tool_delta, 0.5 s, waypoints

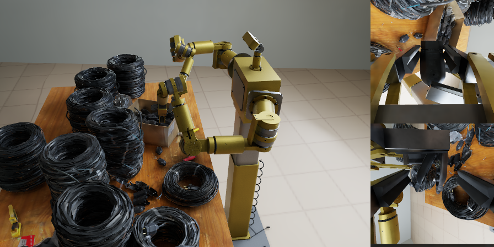R -84 917 1410, -32 60 -73, -5 76 65, 82. L -122 917 1416, -8 76 65, -2 -65 76, 44. Camera 1326, 0 56 83, 100 0 0

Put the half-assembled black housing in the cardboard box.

R499500500500500500418 L500500500500500500486
